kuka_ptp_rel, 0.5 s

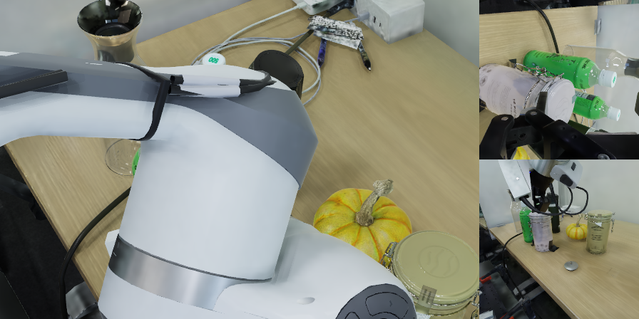R joints 11 -31 -44 -153 33 108 -36, 336 -7 232, 10 81 -57, 7 57 82, 88. Camera 121 -404 788, 40 56 -73, 82 -58 0

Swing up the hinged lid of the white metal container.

PTP_REL {A1 7.29, A2 4.90, A3 -4.28, A4 -4.29, A5 11.00, A6 2.88, A7 -9.18}
